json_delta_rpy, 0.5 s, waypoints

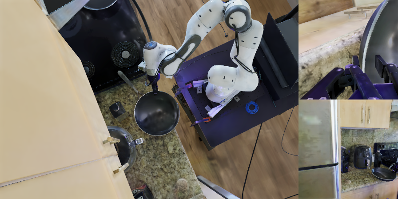R 363 -162 -19, 16 51 -85, 27 81 53, 32. Camera 540 116 1469, -8 -17 -98, -90 44 0

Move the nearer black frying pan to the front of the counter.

{"arm": {"position": {"x": -7.1, "y": -22.7, "z": 92.7}, "rotation": {"roll": 0.5, "pitch": -0.2, "yaw": -0.4}}}
